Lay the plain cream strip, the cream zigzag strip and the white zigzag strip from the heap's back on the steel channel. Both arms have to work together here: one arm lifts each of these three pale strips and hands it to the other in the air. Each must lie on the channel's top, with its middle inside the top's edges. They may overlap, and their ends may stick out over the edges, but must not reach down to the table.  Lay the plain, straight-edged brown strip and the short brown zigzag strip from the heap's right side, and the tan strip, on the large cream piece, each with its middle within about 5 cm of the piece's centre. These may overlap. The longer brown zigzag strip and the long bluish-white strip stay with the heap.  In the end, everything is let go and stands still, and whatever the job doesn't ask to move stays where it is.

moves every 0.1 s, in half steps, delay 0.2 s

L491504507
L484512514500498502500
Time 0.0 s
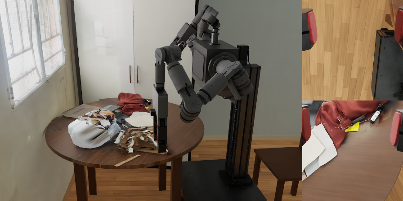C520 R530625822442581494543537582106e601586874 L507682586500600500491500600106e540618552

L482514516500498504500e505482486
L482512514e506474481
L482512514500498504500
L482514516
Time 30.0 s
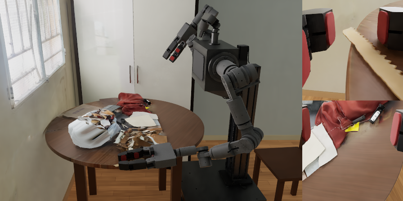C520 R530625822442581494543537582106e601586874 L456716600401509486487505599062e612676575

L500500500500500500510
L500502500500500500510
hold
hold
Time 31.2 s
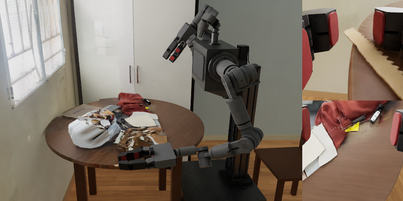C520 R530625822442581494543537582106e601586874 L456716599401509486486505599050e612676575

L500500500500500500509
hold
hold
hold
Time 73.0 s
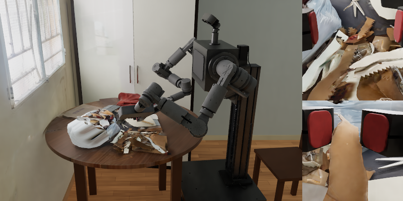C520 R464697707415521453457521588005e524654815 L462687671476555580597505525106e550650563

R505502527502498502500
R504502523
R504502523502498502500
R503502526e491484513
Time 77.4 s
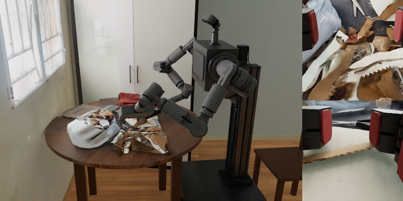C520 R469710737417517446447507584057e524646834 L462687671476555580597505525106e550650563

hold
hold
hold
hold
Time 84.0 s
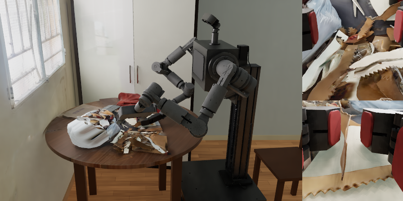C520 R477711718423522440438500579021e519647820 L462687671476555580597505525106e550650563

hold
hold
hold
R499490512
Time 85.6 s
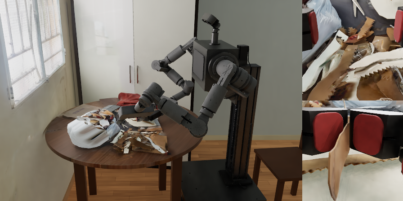C520 R476710731422523441440500580002e519642827 L462687671476555580597505525106e550650563

R497502524500502500500
R497504528
R495502524
R498510522
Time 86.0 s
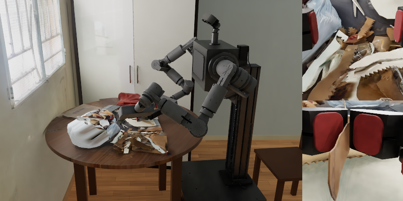C520 R476710735422523442441501580002e518641829 L462687671476555580597505525106e550650563

R498516520
R499510512
hold
R500500500500500500540
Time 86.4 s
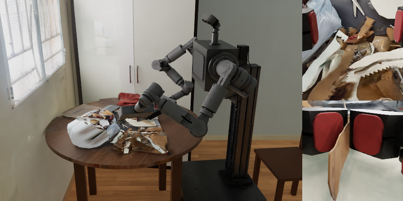C520 R475712740421522442441500581002e519641831 L462687671476555580597505525106e550650563

R500500500500500500540
R500500500500500500511
hold
hold
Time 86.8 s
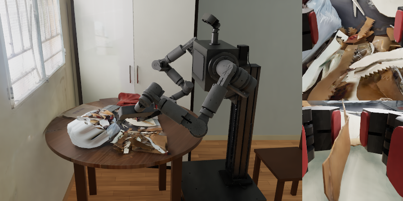C520 R475712740421522442441500581046e519641831 L462687671476555580597505525106e550650563

hold
hold
hold
hold
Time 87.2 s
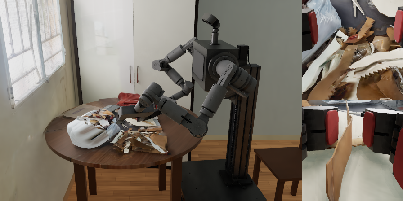C520 R475712740421522442441500581040e519641831 L462687671476555580597505525106e550650563

hold
R500478500500500500506
R500456500
R496456498500502502514
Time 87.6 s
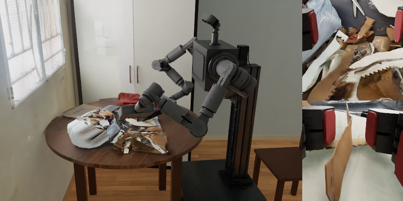C520 R475711740422523442441501581050e519640831 L462687671476555580597505525106e550650563

R494460497500502504515
R494464495498502504522
R495468491498500504524
R493470491497502506524
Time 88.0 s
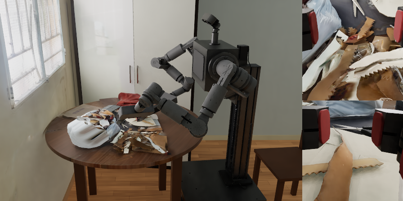C520 R475702739421521443441501581072e517637832 L462687671476555580597505525106e550650563

R493470493497502506519e494500485
R496484496e493496489
R500496498
hold
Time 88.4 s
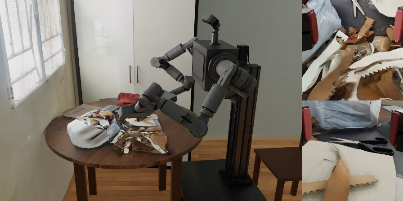C520 R473696738419517443442500582106e516637831 L462687671476555580597505525106e550649563

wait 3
Le500500502
L502502500499498494500e493498505
L504504500497494486500e487492509
L504506500496490481500e481490512
L504508498494488477500e476486518
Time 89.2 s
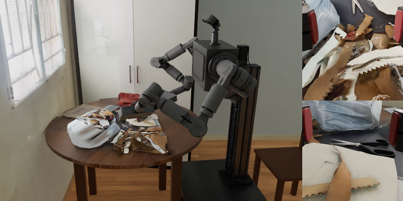C520 R473696738419517443442500582106e516637831 L463688671477557579596502526106e549649563

L504508496493486473500e470482521
L505506494491484471500e467478523
L505506490489480469500e465474524
L503504486487478468500e467474527
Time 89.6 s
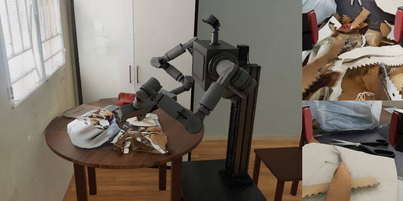C520 R473696738419517443442500582106e516637831 L464689670481564574592486536106e544646567

L502502482487476470500e467472529
L500500480485474472500e469472525
L500500478485472474500e471470525
L499496476486472476500e475472524
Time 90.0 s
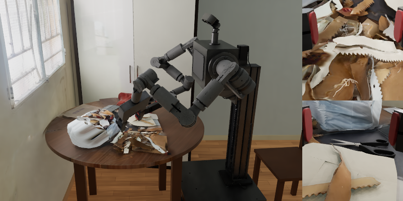C520 R473696738419517443442500582106e516637831 L465691667485575565579469553106e537640572

L499496476486474480500e477472524
L498492478488478485500e480474520
L498492480491482487500e484478516
L497494486493486491500e489486513
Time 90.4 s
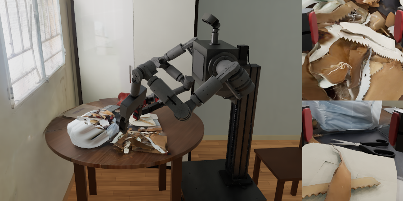C520 R473696738419517443442500582106e516637831 L465690662487583554560464571106e532634577

L499496492494492495500e493492507
Le498498502
hold
hold
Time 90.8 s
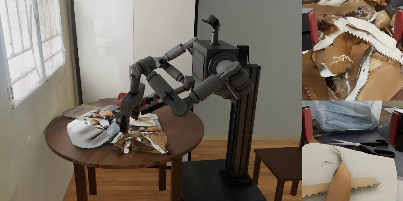C520 R473696738419517443442500582106e516637831 L465689659487586549552464577106e530631580

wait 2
L500512504
L501524508
L501528510
L499520508
L499520508
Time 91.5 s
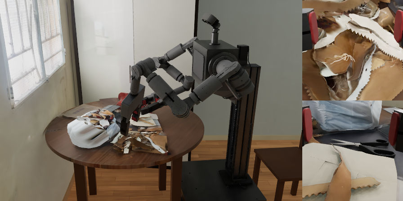C520 R473696738419517443442500582106e516637831 L465693660488587548551464578106e530633581

L499524508
L501526508
L501520508
L505518511
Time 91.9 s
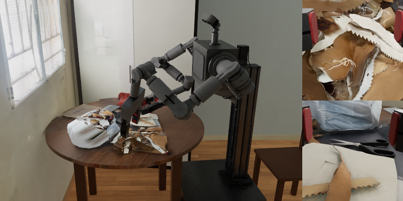C520 R473696738419517443442500582106e516637831 L465697661487587548552464578106e531635581

L512518515
L509510509
L511506509
L515504512
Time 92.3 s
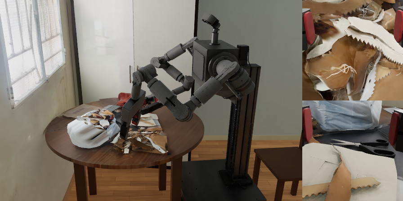C520 R473696738419517443442500582106e516637831 L465700664486586548553465577106e532638582

L517502512
L519502512
L515502512
L515502514
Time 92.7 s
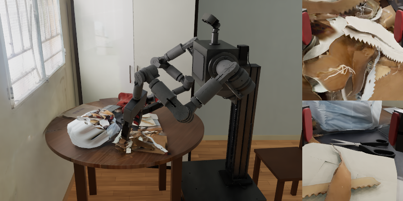C520 R473696738419517443442500582106e516637831 L468701666487586548552465578106e533640583

L515500514
L515500512
L509500507
L502502502
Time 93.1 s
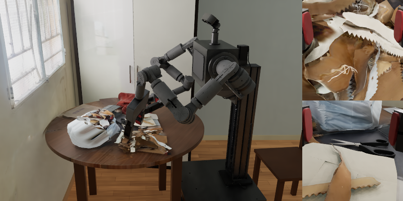C520 R473696738419517443442500582106e516637831 L471701669487587548552464578106e534641583

L494490497
L491478491
L490464499
L487456509
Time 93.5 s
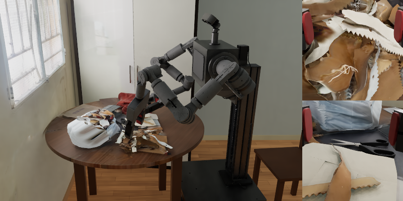C520 R473696738419517443442500582106e516637831 L472700668487587548552464578106e533640584

L486450515
L486448519
L491468511
L498490504
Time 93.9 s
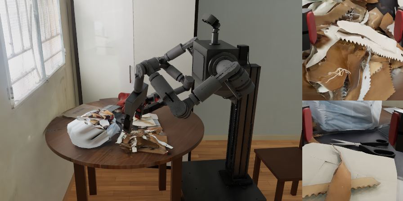C520 R473696738419517443442500582106e516637831 L469691670487587548552465578106e529634585

hold
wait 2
L526504501492504497500e495494510
L579510496472516495500e484476535
L607510481456522497500e476460552
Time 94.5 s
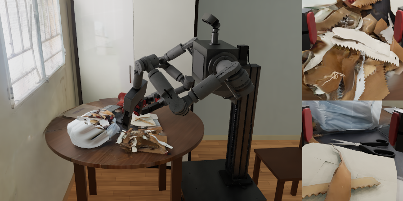C520 R473696738419517443442500582106e516637831 L469688671488587547552465578106e527631588

L577504472464518500500e481466542
L528498483484508500500e494486517
L504500496
hold
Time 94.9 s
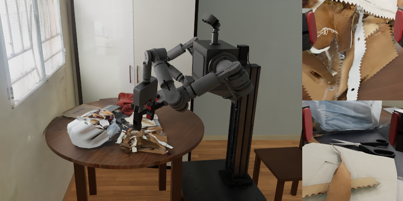C520 R473696738419517443442500582106e516637831 L486690668494596527561482577106e524625595

hold
hold
L526514499492504499500e501504512
L580544488472514495500e499506546
L607556477458522496500e500504572
